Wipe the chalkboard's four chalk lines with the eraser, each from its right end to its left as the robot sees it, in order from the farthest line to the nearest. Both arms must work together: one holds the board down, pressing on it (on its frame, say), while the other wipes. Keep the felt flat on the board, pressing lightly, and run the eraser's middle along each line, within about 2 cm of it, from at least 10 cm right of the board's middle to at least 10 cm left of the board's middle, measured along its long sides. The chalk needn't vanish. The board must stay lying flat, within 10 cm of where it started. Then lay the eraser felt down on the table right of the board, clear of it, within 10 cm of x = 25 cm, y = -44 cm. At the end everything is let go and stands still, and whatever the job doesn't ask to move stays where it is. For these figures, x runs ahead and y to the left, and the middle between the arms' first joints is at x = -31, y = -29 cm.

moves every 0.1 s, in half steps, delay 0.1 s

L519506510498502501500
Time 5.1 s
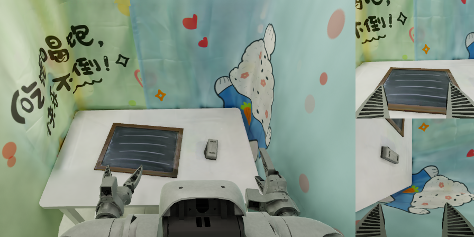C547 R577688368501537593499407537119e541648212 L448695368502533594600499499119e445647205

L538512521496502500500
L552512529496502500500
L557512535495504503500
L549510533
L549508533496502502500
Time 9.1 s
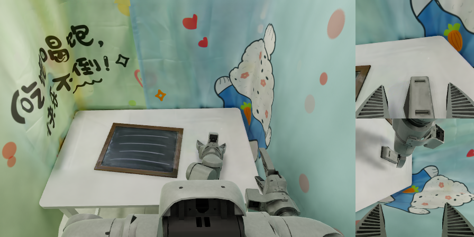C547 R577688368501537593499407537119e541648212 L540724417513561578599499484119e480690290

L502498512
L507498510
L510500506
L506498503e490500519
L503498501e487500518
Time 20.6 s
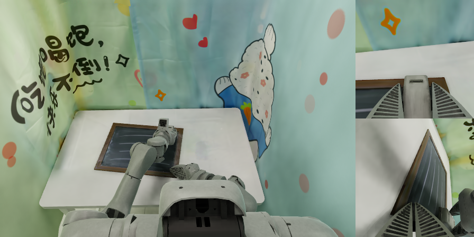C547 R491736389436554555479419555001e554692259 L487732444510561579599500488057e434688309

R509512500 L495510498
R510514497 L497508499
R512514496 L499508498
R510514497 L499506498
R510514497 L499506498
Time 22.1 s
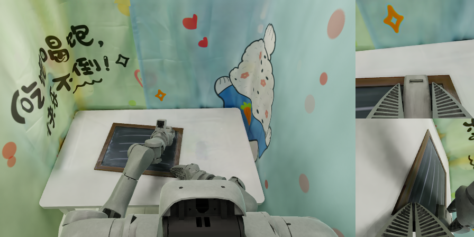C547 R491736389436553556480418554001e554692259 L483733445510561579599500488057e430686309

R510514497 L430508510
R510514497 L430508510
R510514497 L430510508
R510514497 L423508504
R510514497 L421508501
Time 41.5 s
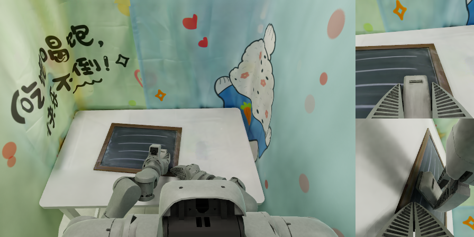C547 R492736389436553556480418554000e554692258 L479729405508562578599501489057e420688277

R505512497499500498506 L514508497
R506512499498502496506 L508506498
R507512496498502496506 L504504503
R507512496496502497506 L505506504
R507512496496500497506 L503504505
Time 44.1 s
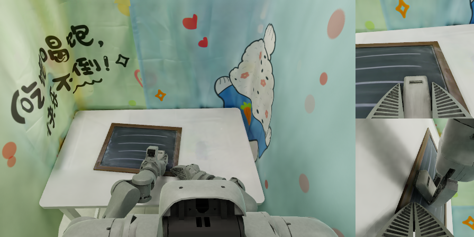C547 R492736389436553556480418554000e554692258 L474733406508562578599501489057e419687274

R508512498499500498506 L437506501
R508512498498500496506 L436508502
R508512498498502496506 L436508502
R508512498498502496506 L435508501
R508512498498500496506 L413510503e460468480
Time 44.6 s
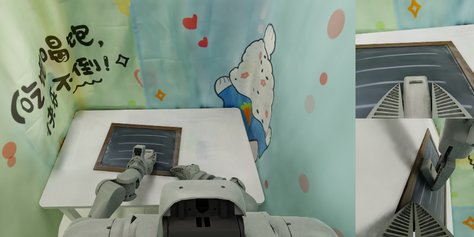C547 R492736389436553556480418554000e554692258 L461733408508561578599501489057e412682270

R508512498498500496506 L414514505
R508512498498502496506 L440512502
R508512498496502497506 L432510500
R508512498496500497506 L430510496
R508512498499500498506 L432510495
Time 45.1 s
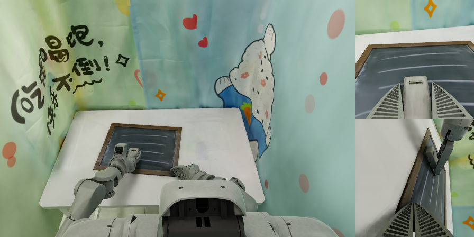C547 R492736389436553556480418554000e554692258 L444733410508561579599501489057e404676267

R508512498499500498506 L430514496e478476489
R508512498498502496506 L426512501
R508512498498502496506 L446510497
R508512498498502496506 L451510497
R508512498496500497506 L457512496e488486495
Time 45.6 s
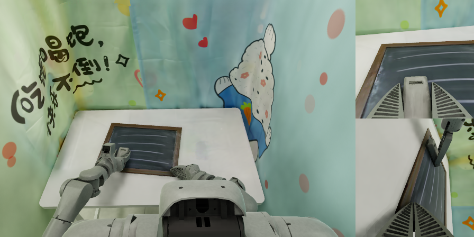C547 R492736389436553556480418554000e554692258 L430733411509561579599500488057e400670264

R508512498496500497506 L459510495
R508512498498502496506 L476510493
R508512498499502498506 L474510493
R508512498499502498506 L477510494
R508512498498500496506 L478508493
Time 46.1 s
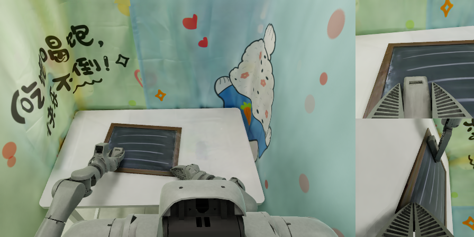C547 R492736389436553556480418554000e554692258 L424733411509561579599500488057e398668263

R508512498496500497506 L480508492
R508512498496500497506 L483508493
R508512498498502496506 L482508496
R509512500499502498506 L482510496
R509512500499502498506 L486510496
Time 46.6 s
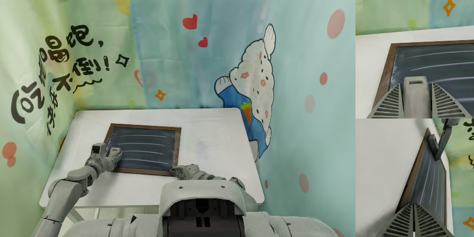C547 R491736389436553556480418554000e554692258 L421733411509561579599500488056e397666263

R508512498498502496506 L488508495
R510512497498502496506 L490508494
R510512497498500496506 L492508493
R510512497496500497506 L500500500500500500500
R510512497496502497506
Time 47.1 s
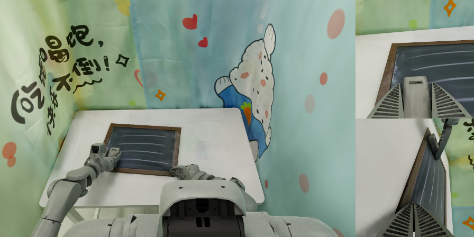C547 R491736389436553556480418554000e554692258 L420733411509561579599501488056e397666263

R509512500499502498506
R509512500499500498506
R509512500498500496506
R508512498498502496506
R508512498498502496506
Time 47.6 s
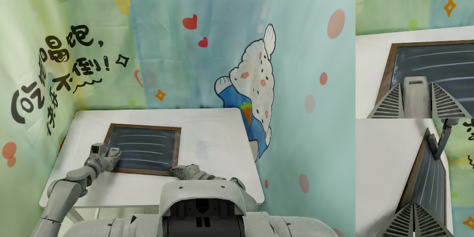C547 R492736389436553556480418554000e554692258 L420733411509561579599501488056e397666263

R508512498498502496506
R508512498498500496506
R508512498498500496506
R508512498498502496506
R508512498496502497506
R508512498497500499506
R508512498499500498506
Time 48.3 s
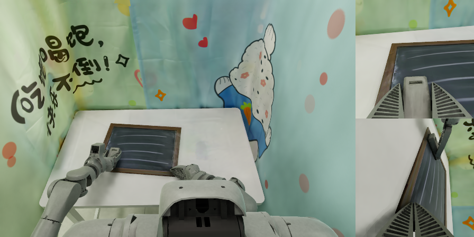C547 R492736389436553556480418554000e554692258 L420733411509561579599501488056e397666263

R508496498498500496506 L500490500
R508480498498502496506 L500480500
R509466500499502498506 L500458500
R505456497501500502505 L502440504
R503470496501500502505 L503458505
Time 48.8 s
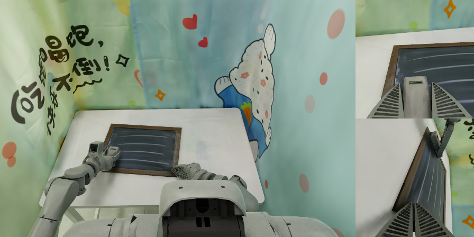C547 R493733388437555555478419555000e554692258 L419728410509562578599500489056e396666263

R504488500500502500505 L503482505
R503498501500502500505 L504492503
R501498502500500500505 L504494503
R498496501501500502505 L502494504
R499496503501500502505 L501494502
R499498503500500500505 L501496502
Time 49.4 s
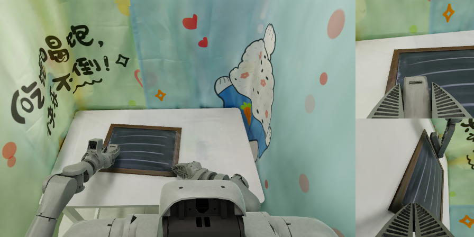C547 R493730388437554556479419555000e553691257 L420725410509562578599501488056e396665263

R500500500500500500505
R501498502500500500505
R501498502500500500505
R508494502501504502505e498496492
R530480502503512505505e493488470
R566466497506526511505e487474437
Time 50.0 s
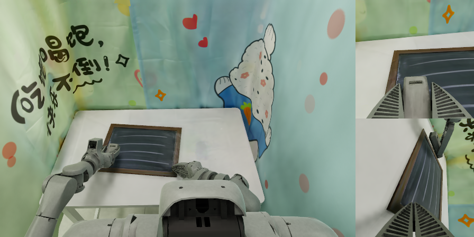C547 R495729388438553557481418555000e553690255 L420724411509561579599501488056e396665263

R605458490507536510505e482458410
R642454477506544508505e478442394
R669448465509548504505e475428389
R687444451510548497505e473414390
R687440439508544489505e474406399
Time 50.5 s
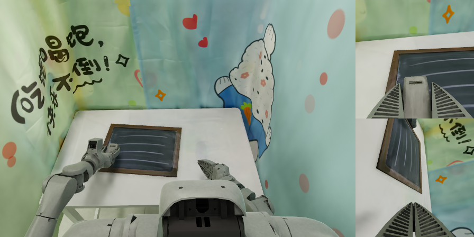C547 R528714386459542581504412548000e549679235 L420724411509561579599501488056e396665263

R672434436506540486505e477404413
R645436441505532484505e480412429
R612448450505522484505e485428449
R564470466502512490505e489452470
R523492483500506496505e494476485
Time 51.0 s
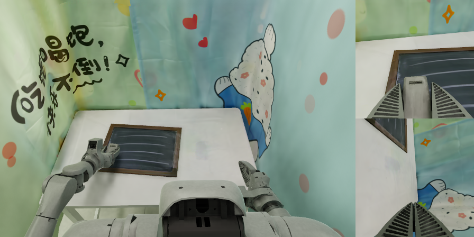C547 R565698374488539591506408540000e544660218 L420724411509561579599501488056e396665263

R506498494499502498505
R501502497497500499505
R501500497500500500505
R502498499500500500505
R501502497500500500505
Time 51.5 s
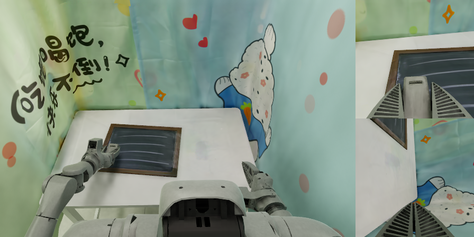C547 R566697373490539592505408540000e544658216 L420724411509561579599501488056e396665263

R501502497500500500505
R500502500500500500505
R500502500500500500505 L522500502
R500502500500500500505 L544500506
R500500500500500500505 L566494510502504499500
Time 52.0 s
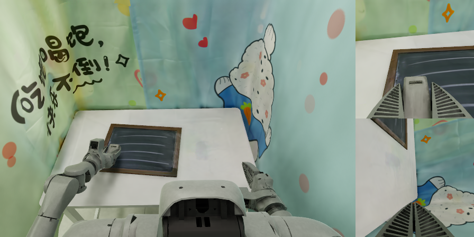C547 R567697373490539592505408540000e544658216 L422725410508562578599501489056e397666264

R500500500500500500505 L572490512
R500500500500500500505 L560492511
R500500500500500500505 L561490513502504499500
R500500500500500500505 L568492514
R500500500500500500505 L560492511
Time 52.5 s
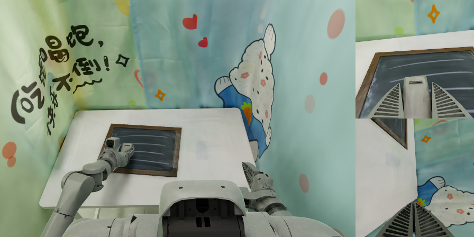C547 R567697373490539591505408540000e544658216 L439726412511562578599501486056e401672269

R500500500500500500505 L561490513502502499500
R500500500500500500505 L567490512500504500500
R500500500500500500505 L560490511
R500500500500500500505 L561488513502502499500
R500500500500500500505 L568490514502504499500
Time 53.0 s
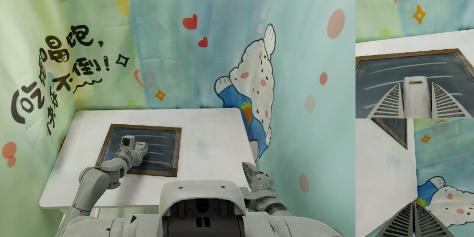C547 R567697373490539591505408540000e544658216 L455726414512562577599501484056e406678276

R500500500500500500505 L559490514e513512534
R500500500500500500505 L556490516e514510535
R500500500500500500505 L565492516502502499500
R500500500500500500505 L559490514
R500500500500500500505 L557490513
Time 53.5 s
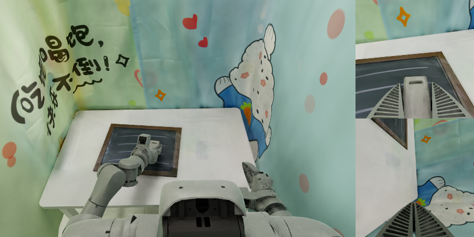C547 R567697373490539591505408540000e544658216 L471725416515562577598500481056e412683285

R500500500500500500505 L564492514502502499500
R500500500500500500505 L559492514e522508538
R500500500500500500505 L558492515501502502500e523506540
R500500500500500500505 L563492516501504502500
R500500500500500500505 L559490514
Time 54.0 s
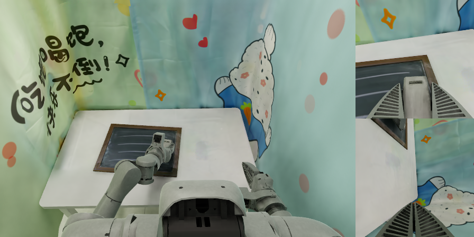C547 R567697373490539591505408540000e544658216 L487726418516562577598501479056e419686293

R500500500500500500505 L558492515
R500500500500500500505 L566494513502502499500
R500500500500500500505 L560492511
R500500500500500500505 L558490515
R500500500500500500505 L567492516502502499500
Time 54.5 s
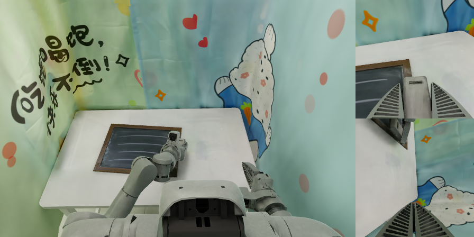C547 R567697373490539591505408540000e544658216 L502726419518562577597500477056e429689300

R500500500500500500505 L560492516
R500500500500500500505 L556490516502502499500e554508517
R500500500500500500505 L567492515e564508518
R500500500500500500505 L571494506499504498500
R500500500500500500505 L565492511
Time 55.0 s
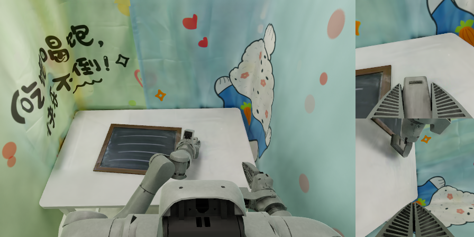C547 R567697373490539591505408540000e544658216 L519726422520562576597500475056e442691306

R500500500500500500505 L567492515502502499500
R500500500500500500505 L563492512
R500500500500500500505 L549502515e548500506
R500500500500500500505 L543512513e547502500
R500500500500500500505 L548520502
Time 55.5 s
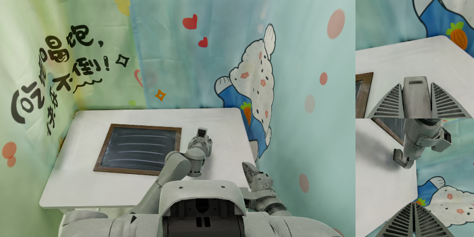C547 R567697373490539591505408540000e544658216 L532726425520561577597501474056e452690310

R500500500500500500505 L538516500
R500500500500500500505 L522506504
R500500500500500500505 L512506505
R500500500500500500505 L507510505e512502493
R500500500500500500505 L506512503e513504491
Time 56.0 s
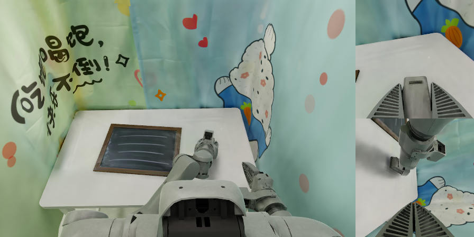C547 R567697373490539591505408540000e544658216 L538730425521561576596500474056e457690310

R500500500500500500505 L509514500
R500500500500500500505 L504508500
R500500500500500500505 L504506500
R500500500500500500505 L504508500
R500500500500500500505 L503510501
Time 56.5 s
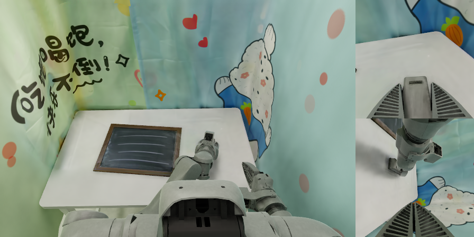C547 R567697373490539591505408540000e544658216 L539733425521561576596500474056e458690309

R500500500500500500505 L500508500
R500500500500500500505 L500506500
R500500500500500500505 L502504499
R500500500500500500505 L502504499
R500500500500500500505
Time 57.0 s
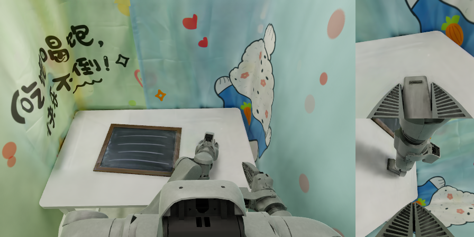C547 R567697373490539591505408540000e544658216 L539734425521561577597500474056e458690309

R500500500500500500505 L502504499
R500500500500500500505
R500500500500500500505
R500500500500500500505
R500500500500500500505
R500500500500500500540 L501504497498502501532
R500500500500500500540 L501504497498502501532
R500500500500500500540 L500500500500500500518
R500500500500500500523
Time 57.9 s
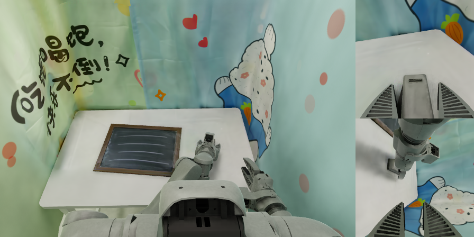C547 R567697373490539591505408540042e544658216 L540735425521561576596500473085e458690309

R500500500500500500511
hold
hold
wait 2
R499490498 L501488502
R500480496 L501476502
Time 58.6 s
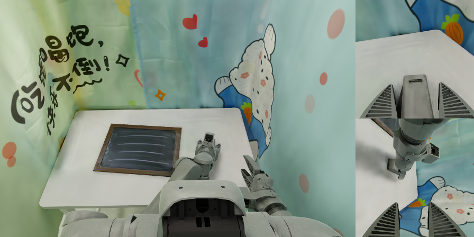C547 R567697373490539591505408540058e545657216 L540734425521561576596500474087e458690309

R501462493e538480473 L500456496
R502454492e552476466 L498442488
R495456491 L498444479
R495460491 L497454472
R499478494e522484486 L500476479
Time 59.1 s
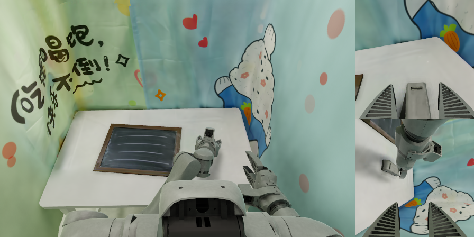C547 R567688372490539592505408540058e550654212 L538723423520561577597501474087e460690308

R501492497e521490489 L502492490
R497498499 L502502495
R497498499
hold
hold
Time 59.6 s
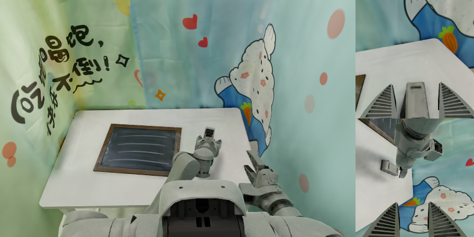C547 R567686371490539591505408540058e553652210 L538721421521561576596500474087e461691307

hold
hold
hold
hold
hold
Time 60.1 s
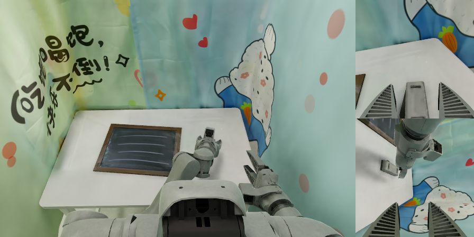C547 R567686371490539591505408540058e553652210 L538721421521561576596500474087e461691307

hold
hold
hold
hold
hold
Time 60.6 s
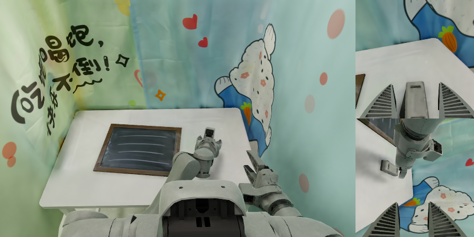C547 R567686371490539591505408540058e553652210 L538721421521561576596500474087e461691307

hold
hold
hold
hold
hold
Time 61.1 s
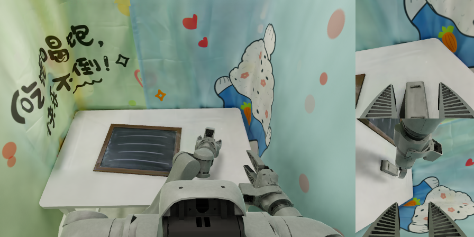C547 R567686371490539591505408540058e553652210 L538721421521561576596500474087e461691307

done
